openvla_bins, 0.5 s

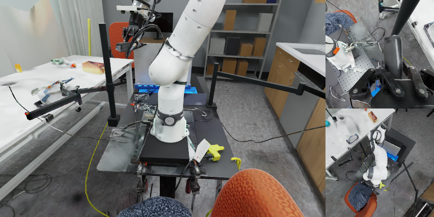R -184 -336 1019, -31 95 9, -80 -31 51, 48. Camera 563, 1 -88 -48

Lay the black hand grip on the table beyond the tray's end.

74 109 131 129 140 133 23
